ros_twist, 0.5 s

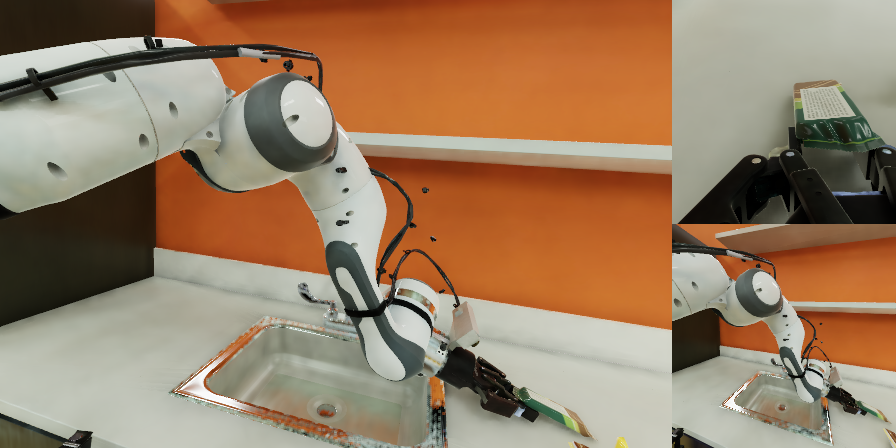R 547 -564 131, 1 -94 -35, -100 0 0, 42. Camera -88 -352 521, 95 27 -14, 28 -96 7

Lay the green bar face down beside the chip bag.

twist: {linear: {x: 0.000, y: 0.001, z: 0.000}, angular: {x: 0.00, y: 0.00, z: 0.00}}
gripper: {position: 0.041}
